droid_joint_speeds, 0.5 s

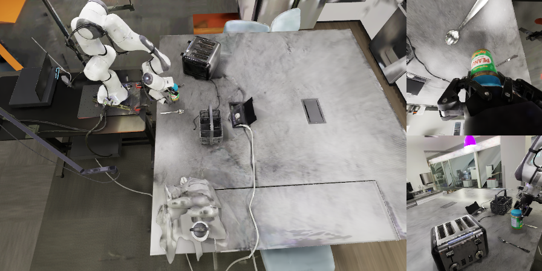R joints -26 2 13 -155 75 154 -129, 423 -46 126, 34 38 -86, -71 70 2, 76. Camera 551 -1101 1447, 4 45 -89, 100 -9 0

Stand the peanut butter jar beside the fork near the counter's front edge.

[0.03, 0.25, -0.01, 0.10, 0.26, 0.08, -0.32, 0.59]
